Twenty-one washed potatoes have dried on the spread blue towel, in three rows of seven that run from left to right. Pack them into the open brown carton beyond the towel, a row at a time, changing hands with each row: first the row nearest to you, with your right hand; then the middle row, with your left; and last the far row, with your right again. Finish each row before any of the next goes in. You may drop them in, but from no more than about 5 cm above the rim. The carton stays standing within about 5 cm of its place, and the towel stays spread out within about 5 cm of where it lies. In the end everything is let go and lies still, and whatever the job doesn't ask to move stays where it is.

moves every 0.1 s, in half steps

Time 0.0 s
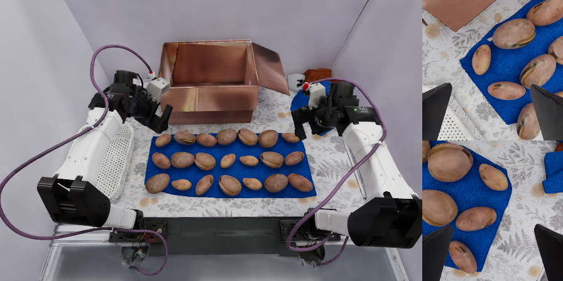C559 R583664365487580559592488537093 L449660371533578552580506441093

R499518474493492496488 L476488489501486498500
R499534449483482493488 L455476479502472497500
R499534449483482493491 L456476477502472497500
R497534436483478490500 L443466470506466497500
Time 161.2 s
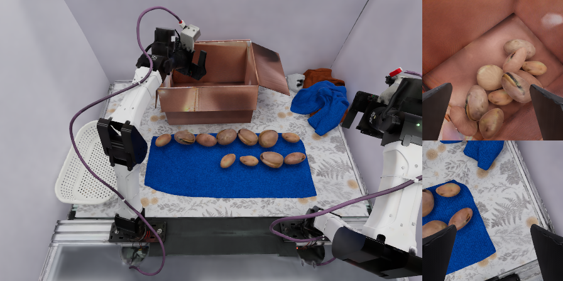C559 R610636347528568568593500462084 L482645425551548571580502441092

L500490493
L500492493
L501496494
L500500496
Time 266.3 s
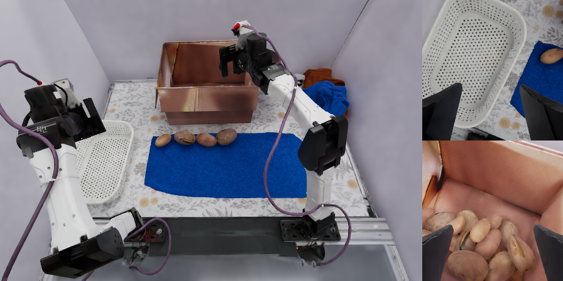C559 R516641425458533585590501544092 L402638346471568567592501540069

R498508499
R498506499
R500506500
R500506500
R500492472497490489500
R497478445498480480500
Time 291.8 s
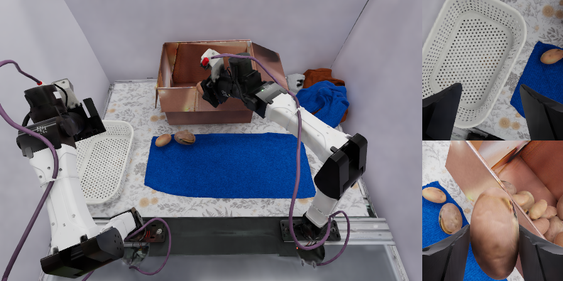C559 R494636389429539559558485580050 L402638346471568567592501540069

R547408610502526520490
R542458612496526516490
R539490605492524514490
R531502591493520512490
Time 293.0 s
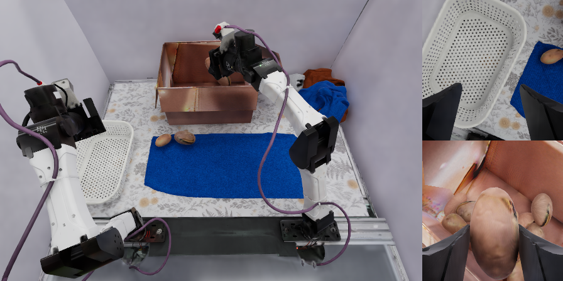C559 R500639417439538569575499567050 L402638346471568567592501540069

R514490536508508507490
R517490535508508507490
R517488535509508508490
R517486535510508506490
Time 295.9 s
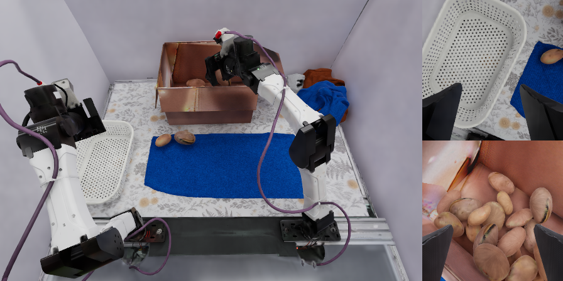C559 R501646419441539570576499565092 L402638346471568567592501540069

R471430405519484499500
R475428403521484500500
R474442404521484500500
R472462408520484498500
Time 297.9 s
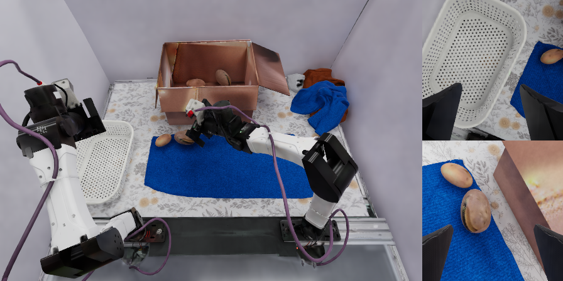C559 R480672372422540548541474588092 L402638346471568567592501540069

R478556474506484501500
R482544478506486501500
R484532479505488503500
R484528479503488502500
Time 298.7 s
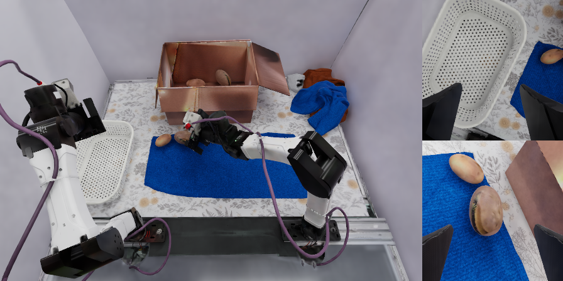C559 R476681370419538544534470589092 L402638346471568567592501540069

R491532479500490500500
R494528478499492502500
R496522479497492501500
R497518482497494501500
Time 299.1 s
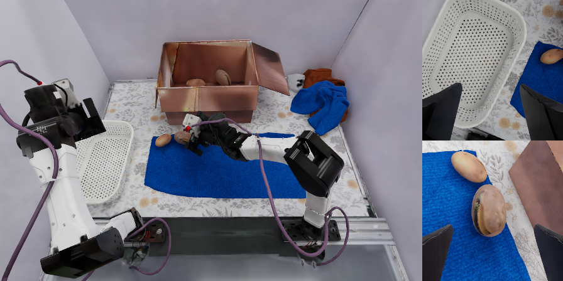C559 R476683370418538543533469589092 L402638346471568567592501540069

R497514482497494501500
R497514482497494501500
R497514482497494501500
R497514485
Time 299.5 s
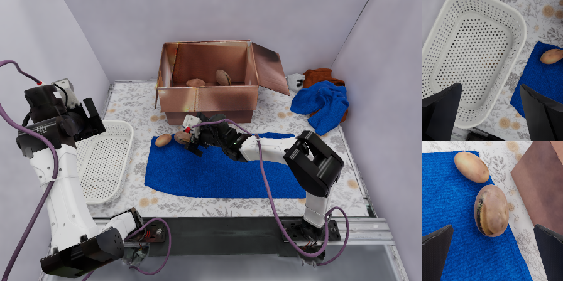C559 R475684368418538542532470590092 L402638346471568567592501540069

R499510490
R500506496
hold
hold
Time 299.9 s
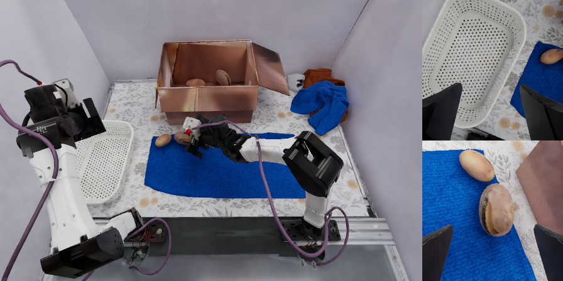C559 R475685367417538541531470590092 L402638346471568567592501540069

hold
hold
R490520510
R478540518
R468558528
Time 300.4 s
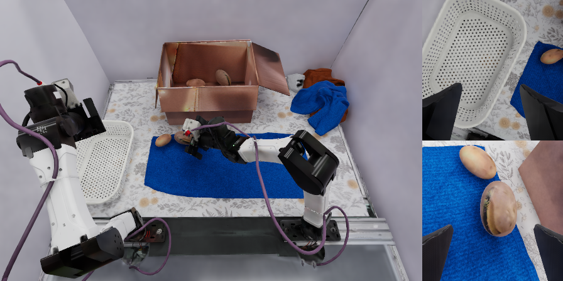C559 R475691368418540540530471591092 L402638346471568567592501540069

R460554534
R454526540506500506500
R449504545510500510500
R453494542510500510500
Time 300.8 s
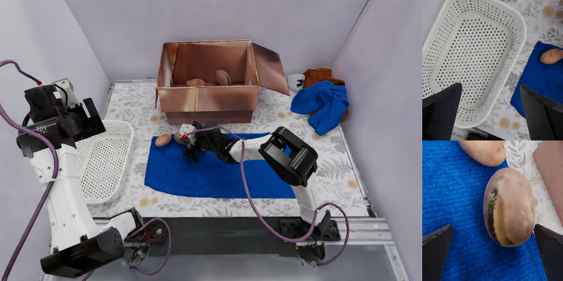C559 R470703372419543539529472592092 L402638346471568567592501540069

R458494538510500510500
R466494531507502508500
R473496526506502506500
R482496520
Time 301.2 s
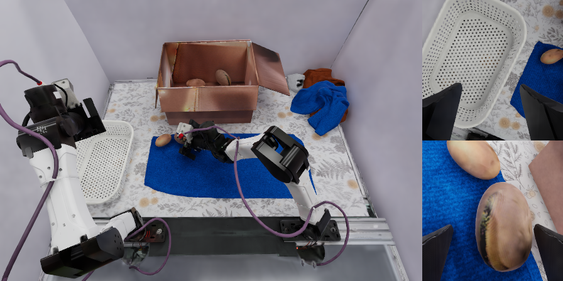C559 R466704375417539540530471591092 L402638346471568567592501540069

R488498514
R492498509
R494498510
R495498509
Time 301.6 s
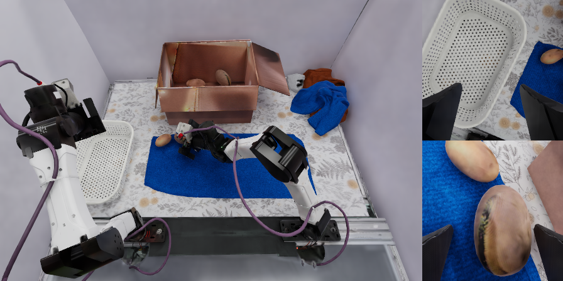C559 R466704375417538540530470591092 L402638346471568567592501540069

R495498509
R496498507
R497498505
R500498504501502498460
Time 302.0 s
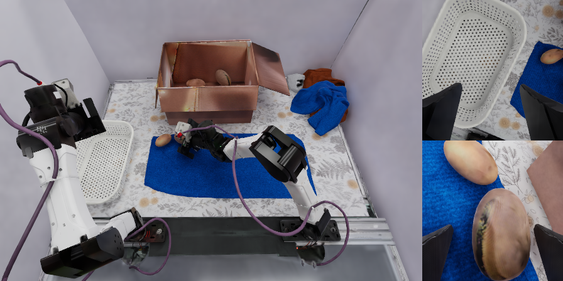C559 R465704376417538540530471591087 L402638346471568567592501540069

R501498503500500500460
R501498503500500500460
R500502496497498501460
R500502496497498501460
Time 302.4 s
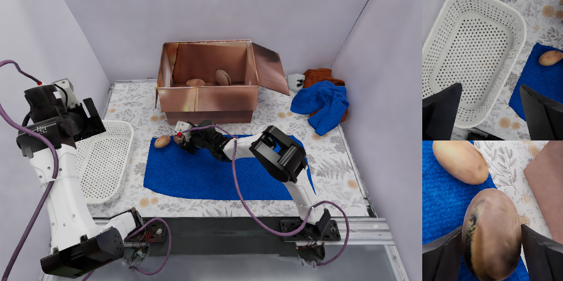C559 R465703377418538542531469590060 L402638346471568567592501540069

R500502496497498501460
R501478494497500501490
R504456493496502502490
R506420490495506504490
R511382485492510507490
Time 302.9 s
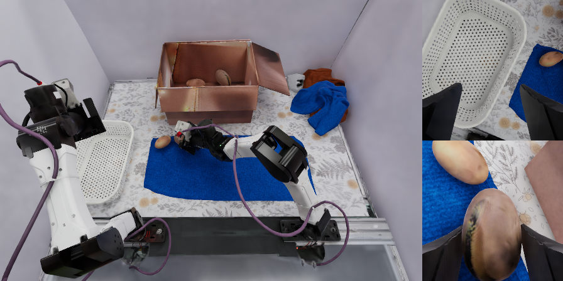C559 R465703376418540541531470590060 L402638346471568567592501540069

R513340485494512510490
R506344494503512515490
R506316501509514521490
R499348509511512520490
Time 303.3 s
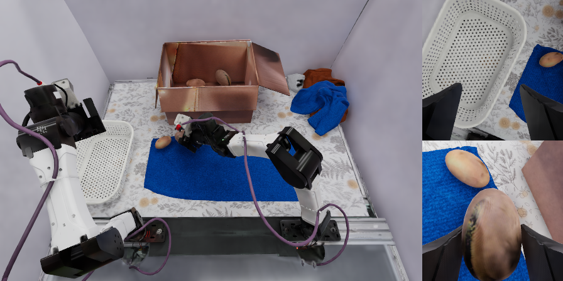C559 R469691372421545541534478591060 L402638346471568567592501540069

R507336511509514521490
R501356514513512521490
R507326516512514523490
R503340518516512525490
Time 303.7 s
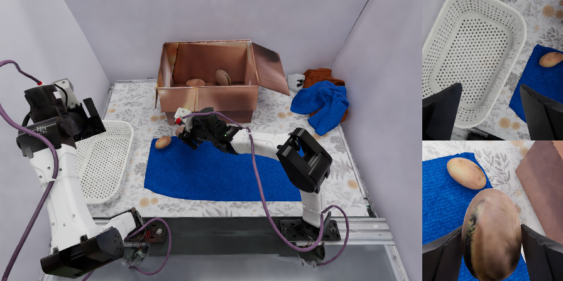C559 R470683371422546542537480591060 L402638346471568567592501540069

R501356519517510523490
R509336528517512526490
R509358528515512522490
R519326536515516527490
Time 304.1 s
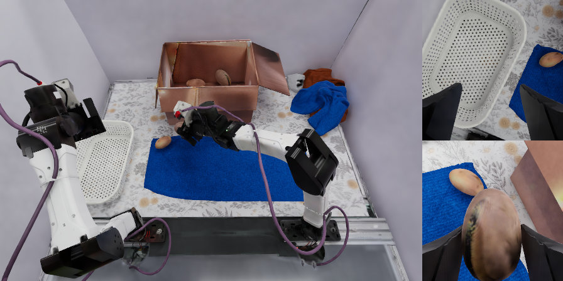C559 R470676372422545543539482590060 L402638346471568567592501540069

R517336535517514526490
R518352533517514526490
R529336546519516527490
R525358540517516523490
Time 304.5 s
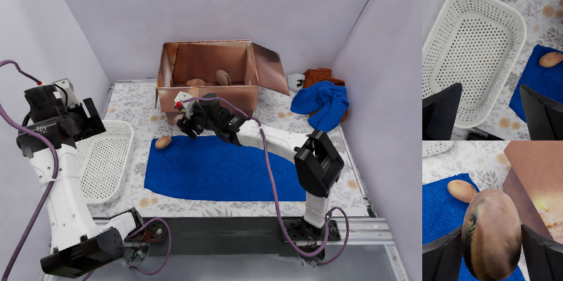C559 R472667374422543546543483589060 L402638346471568567592501540069

R535330555516518528490
R530340547517516526490
R524356535518514524490
R534340545519516527490
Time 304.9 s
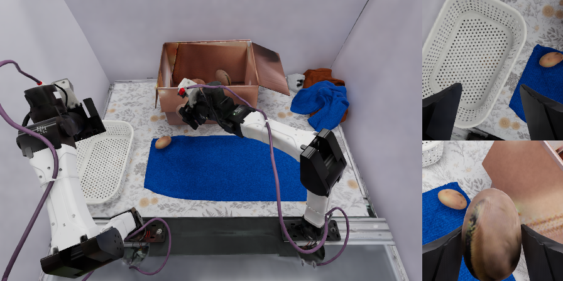C559 R474659379424541550548485586060 L402638346471568567592501540069

R528358535518514524490
R541330558518518529490
R536346550519516527490
R530364536518512524490
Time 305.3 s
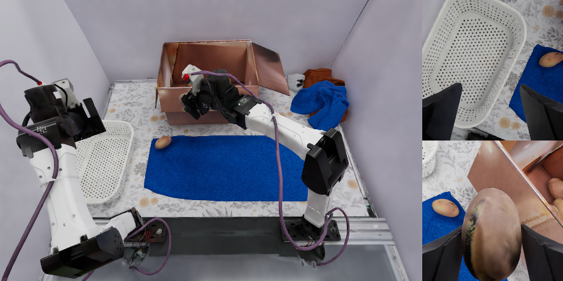C559 R478649384425537554553486583060 L402638346471568567592501540069

R537364549517514523490
R547354566514518524490
R542354563516516525490
R545368579517518526490
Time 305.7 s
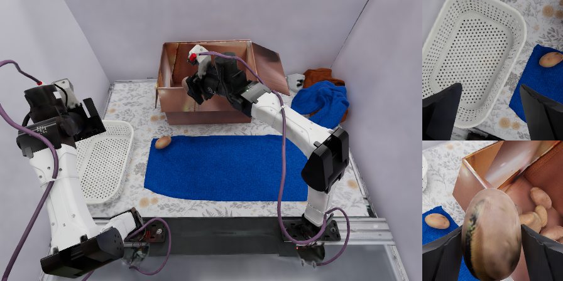C559 R483636392426531560560488579060 L402638346471568567592501540069

R542410575511518520490
R537432576506516517490
R539446589503518518490
R543452594503520518490
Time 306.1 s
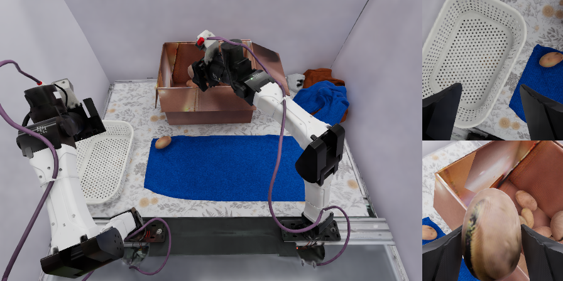C559 R487633403430531565566492575060 L402638346471568567592501540069

R540454587503518518490
R532468576504516516490
R524478562504514514490
R520482550505512512490
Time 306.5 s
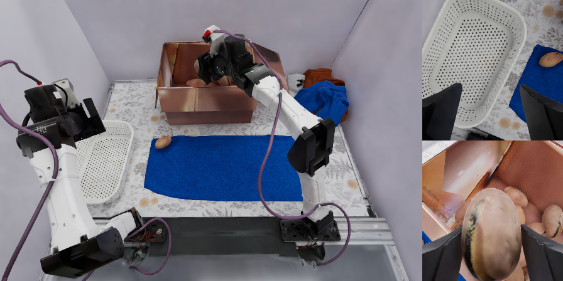C559 R491639413435534568571497570060 L402638346471568567592501540069

R516472544507510511490
R517464539511510513490
R519454536513508514490
R519448536515508513490
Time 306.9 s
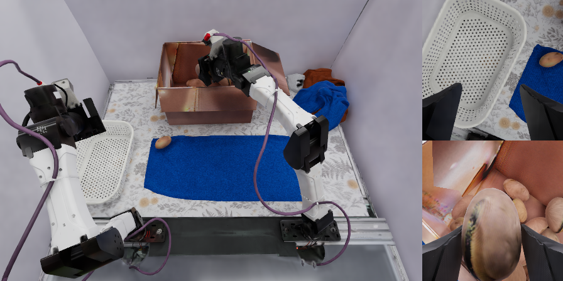C559 R492645416437538568573500568060 L402638346471568567592501540069

R517446535515508513490
R513448533515508513490
R512446532515508513490
R513444530516508512490
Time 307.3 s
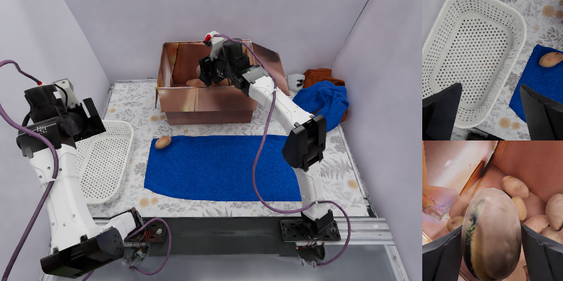C559 R492648417438539568574501567060 L402638346471568567592501540069

R513444533518508513490
R515440530518508513523
R516436528518508513523
R516434528518508513522
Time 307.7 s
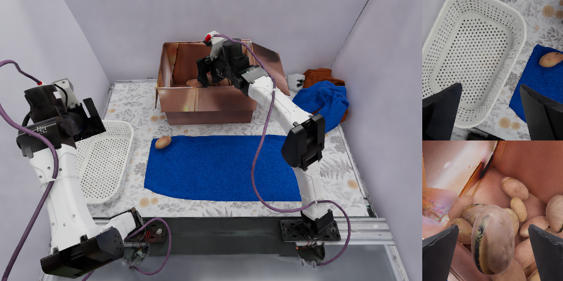C559 R492647418437538568574502567080 L402638346471568567592501540069

R516440525517506510500
R518448522516506509500
R518454522514506508500
R517462519512506507500
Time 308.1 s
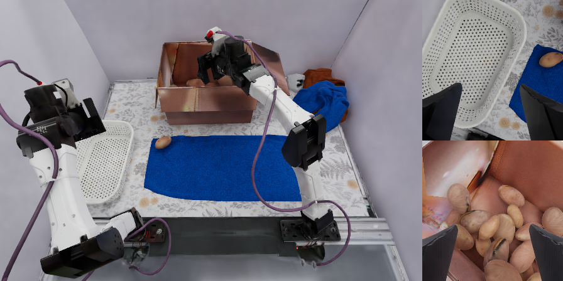C559 R492644420437534570575501567081 L402638346471568567592501540069

R512468511509504505500
R505474503505502503500
R500482496
R499486495
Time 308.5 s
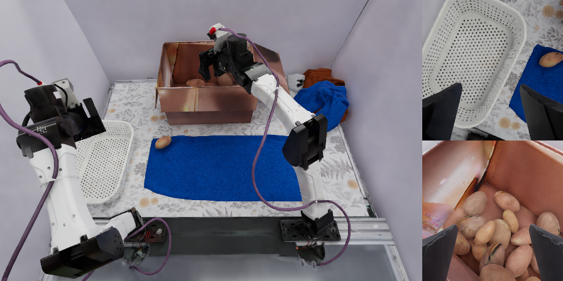C559 R494641422438531572576500566081 L402638346471568567592501540069

R500492493
R500494493
R501494494
R500494496
R499494495
R499496495
R500496496
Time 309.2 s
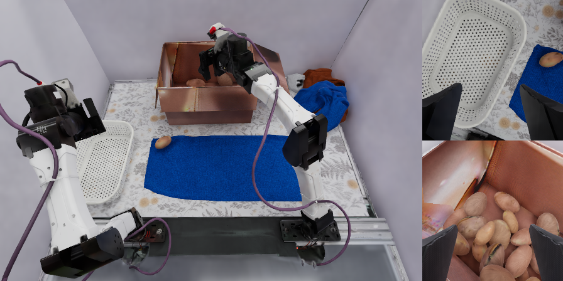C559 R494641422438530572576500565081 L402638346471568567592501540069

R500498496
R500502496
R499504497
R498506499
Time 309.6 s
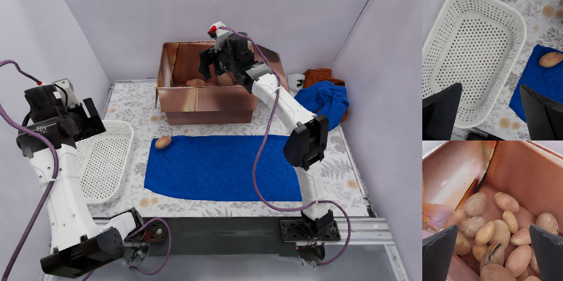C559 R494640422438530572576500565081 L402638346471568567592501540069

R500506500
R500506500
R499506502
R499504502
R499504502
R499504502
R499504502
R499504502
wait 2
R484496475498502499511
R471488451498504496511
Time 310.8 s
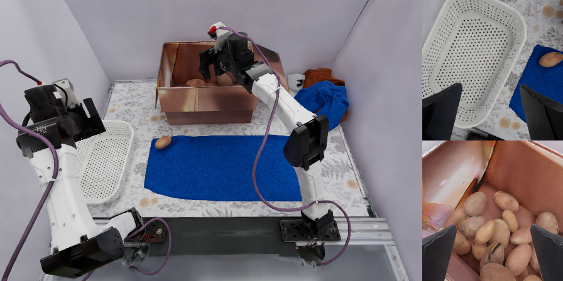C559 R494640421438531573576500565088 L402638346471568567592501540069

R465486441498506496508
R455484421496504495500
R460488417494506494500
R467500421493508492500
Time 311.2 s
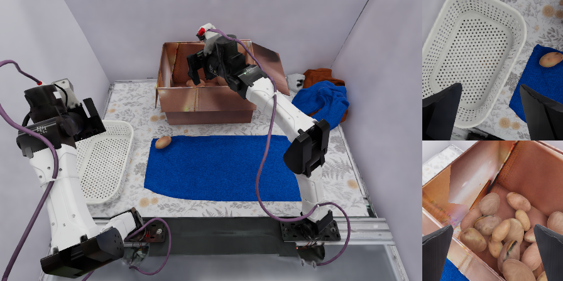C559 R486634410439530573576499564092 L402638346471568567592501540069

R467516421490510490500
R464528422490512490500
R467534426488512489500
R465546429488512489500
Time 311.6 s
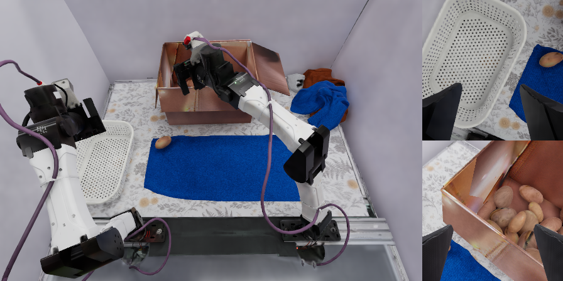C559 R478634397441534574578498563092 L402638346471568567592501540069

R467554433488512489500
R469558438490512490500
R467568444490512490500
R466572451490512490500
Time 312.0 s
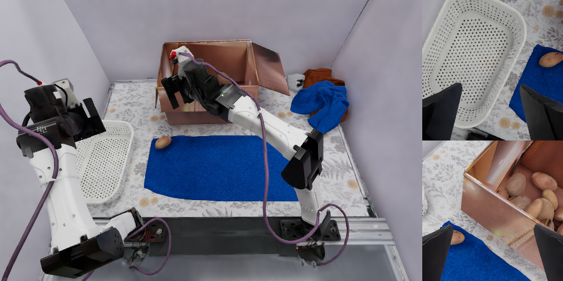C559 R470639387445538574580498561092 L402638346471568567592501540069

R468576456489512491500
R466590462489512491500
R464610466488512489500
R461620471488512489500
